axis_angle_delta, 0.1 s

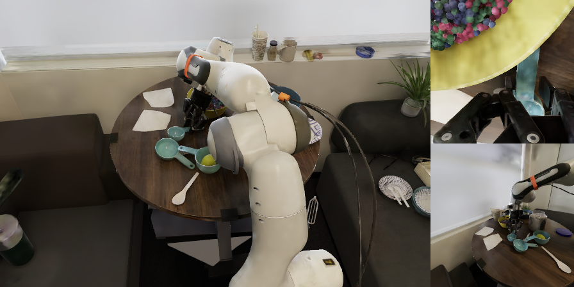R 639 209 26, -17 38 -91, -89 -45 -2, 39. Camera -306 171 897, 70 -4 -71, -6 -100 0

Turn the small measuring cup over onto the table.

position: 0.0 -0.1 0.0; rotation: -0.52 0.81 0.26 0.2; gripper: 3.9
